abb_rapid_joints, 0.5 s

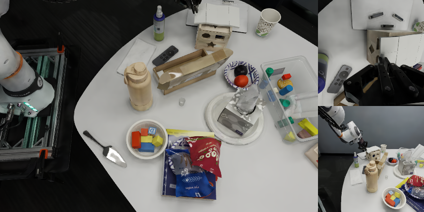R joints 35 34 -7 -99 -30 148 155, 670 326 166, 42 -11 -90, 88 -19 43, 8. Camera 468 -476 909, 3 43 -90, 100 -6 0
MoveAbsJ [34.9,34.4,-6.7,-99.2,-29.8,148.2,155.2], vmax, fine, tool0;
g_MoveTo 8.4;

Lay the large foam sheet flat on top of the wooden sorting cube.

MoveAbsJ [38.5,32.8,-10.6,-101.8,-25.2,149.9,152.6], vmax, fine, tool0;
g_MoveTo 30.4;
